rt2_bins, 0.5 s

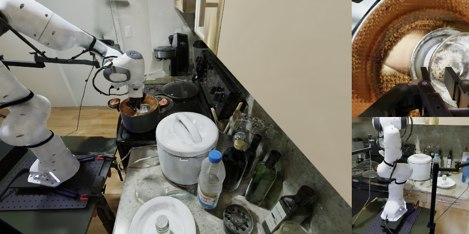R 346 280 113, -15 24 -96, 60 79 11, 23. Camera 556 -519 639, 2 80 -59, 100 -2 0

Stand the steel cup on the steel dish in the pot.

0 128 127 179 128 128 128 184
